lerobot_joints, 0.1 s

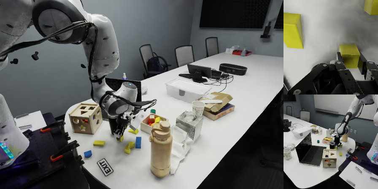R joints -39 53 22 -124 -30 162 -111, 460 -39 27, -11 22 -97, -90 -44 1, 30. Camera 118 -656 629, 58 69 -44, 76 -64 -2
{"j1.pos": -38.9, "j2.pos": 52.8, "j3.pos": 22.0, "j4.pos": -124.1, "j5.pos": -30.5, "j6.pos": 162.1, "j7.pos": -110.5, "grip.pos": 34}

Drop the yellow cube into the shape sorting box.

{"j1.pos": -39.3, "j2.pos": 52.0, "j3.pos": 22.4, "j4.pos": -124.7, "j5.pos": -30.3, "j6.pos": 161.8, "j7.pos": -110.6, "grip.pos": 0}
